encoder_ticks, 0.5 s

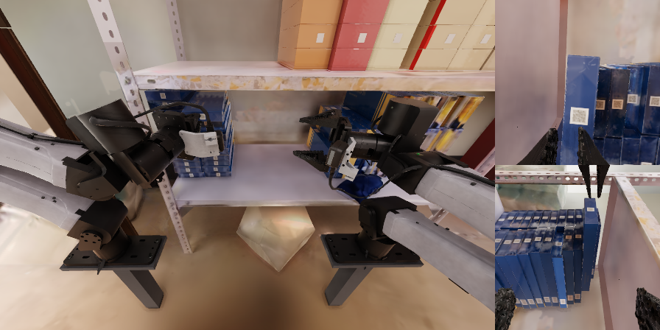R joints 7 17 14 3 -66 -90, 140 -137 245, 30 95 0, 0 0 100, 84. L joints -87 45 16 47 -70 106, 168 114 279, 95 -29 9, 9 -3 -100, 17. Camera -236 -4 426, 82 -1 -57, -1 -100 0
2131,2237,2202,2080,1301,1019,84,1054,2563,2226,2579,1251,3253,17

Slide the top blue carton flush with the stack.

2131,2237,2202,2080,1301,1019,84,1055,2571,2228,2581,1241,3262,17
